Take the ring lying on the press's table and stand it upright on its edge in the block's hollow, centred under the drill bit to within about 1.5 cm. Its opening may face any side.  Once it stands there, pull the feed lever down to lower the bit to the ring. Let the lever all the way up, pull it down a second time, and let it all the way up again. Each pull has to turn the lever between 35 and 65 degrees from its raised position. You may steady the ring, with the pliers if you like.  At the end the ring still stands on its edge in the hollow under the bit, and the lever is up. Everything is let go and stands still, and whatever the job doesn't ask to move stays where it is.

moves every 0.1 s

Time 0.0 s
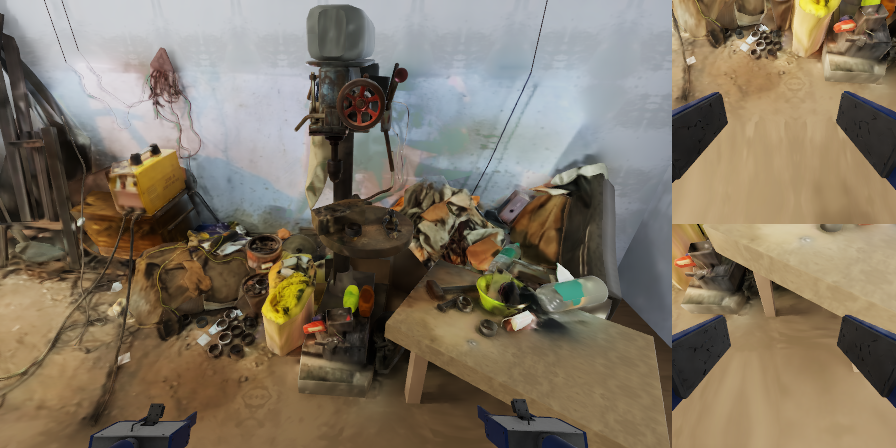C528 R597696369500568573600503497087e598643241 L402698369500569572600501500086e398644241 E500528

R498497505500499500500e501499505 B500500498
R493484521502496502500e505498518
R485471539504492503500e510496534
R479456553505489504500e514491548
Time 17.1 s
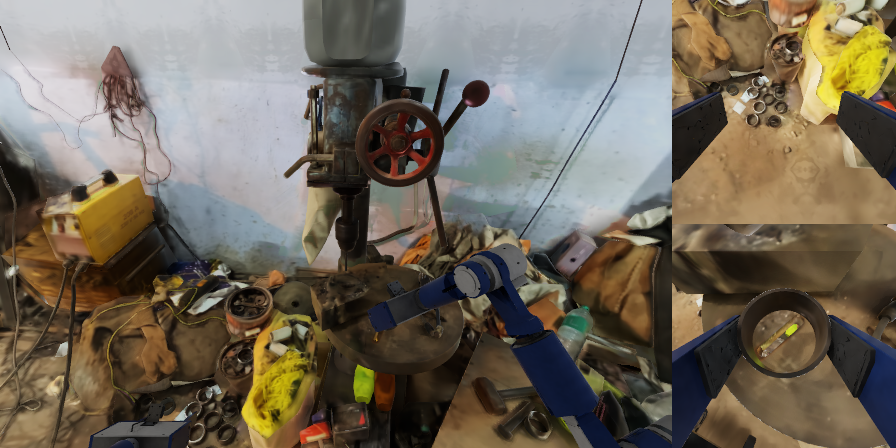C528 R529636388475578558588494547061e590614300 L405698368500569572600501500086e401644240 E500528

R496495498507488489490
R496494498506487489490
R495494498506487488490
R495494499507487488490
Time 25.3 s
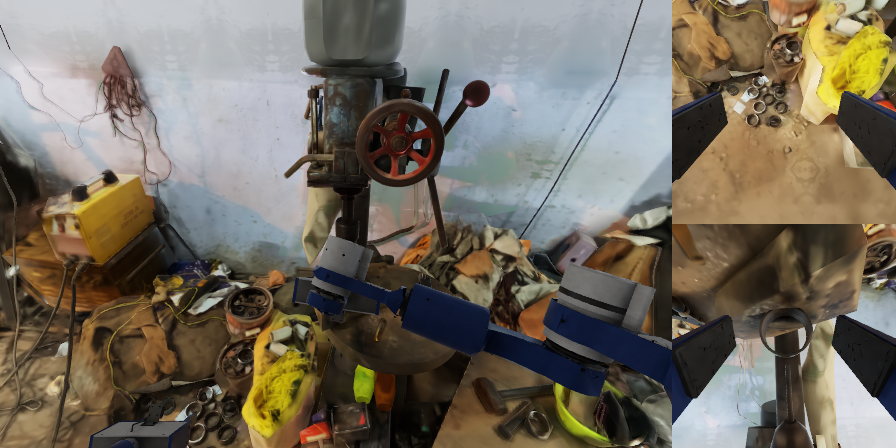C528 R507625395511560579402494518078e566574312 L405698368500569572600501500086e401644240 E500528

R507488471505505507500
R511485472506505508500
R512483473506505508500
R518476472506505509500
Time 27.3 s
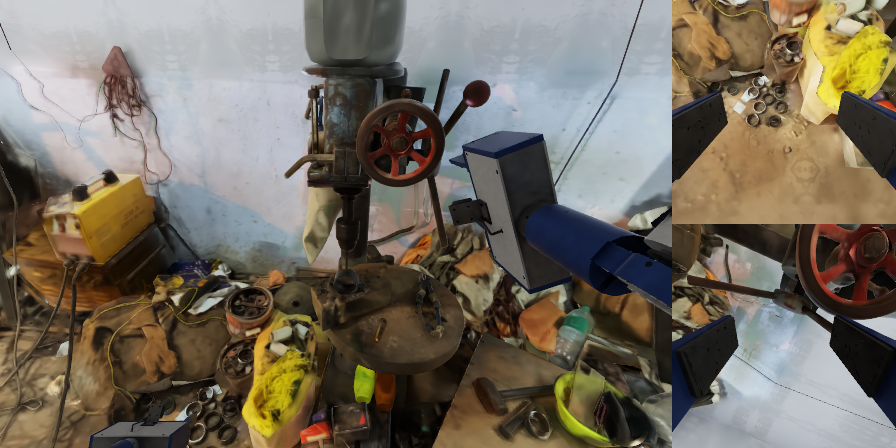C528 R550544364503516599465408516074e607558316 L405698368500569572600501500086e401644240 E500528

R512448501507501516500
R509448501507500516500
R507448501507500516500
R504458502507499516500
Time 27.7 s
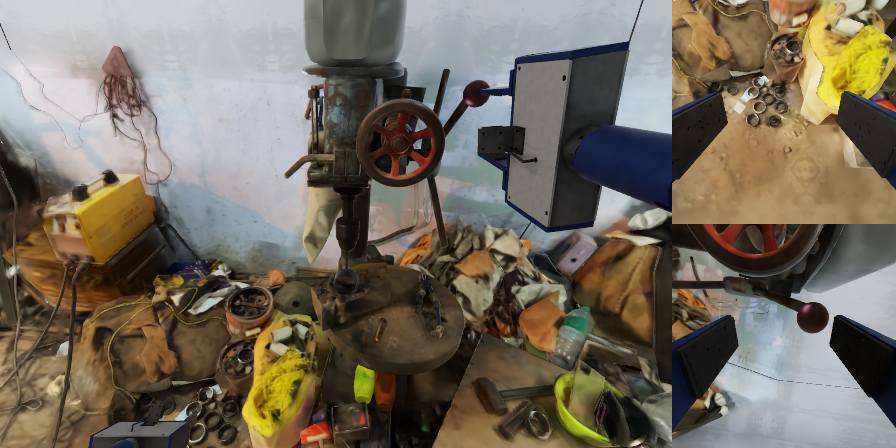C528 R554522365500506600488401506074e609553316 L405698368500569572600501500086e401644240 E500528

R502467502507499516500
R501484501504500509500
R501496500
hold
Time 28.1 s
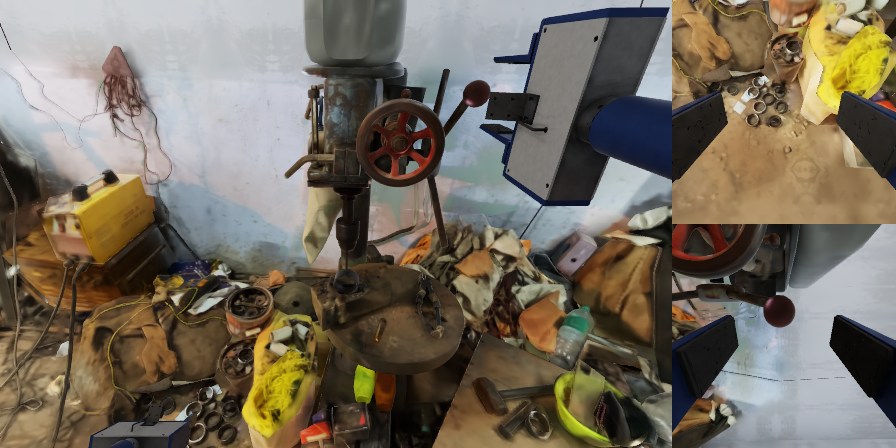C528 R554516365500500600499400500074e608553316 L405698368500569572600501500086e401644240 E500528

hold
hold
R497502513499499500489
R495504526499499500489
R498504531499500500488
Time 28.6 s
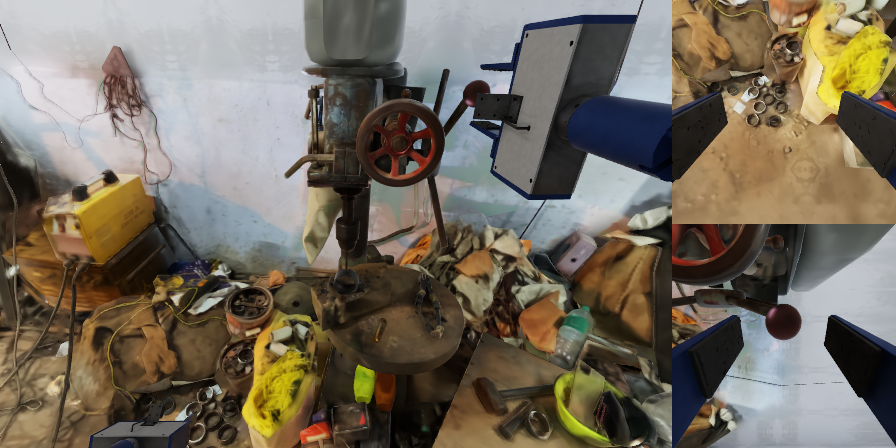C528 R553517372498501600499400501062e609556316 L405698368500569572600501500086e401644240 E500528

R499502530500500500490
R500500523500500500488
R500500516500501500491
R499512499500501500495
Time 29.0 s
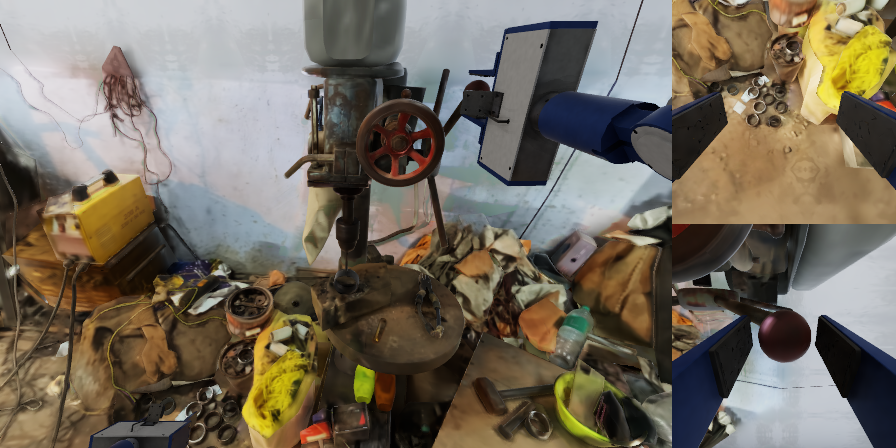C528 R553518380499501600500400501049e610559316 L405698368500569572600501500086e401644240 E500528

R498525484
R498519486
R498522489
R498529487
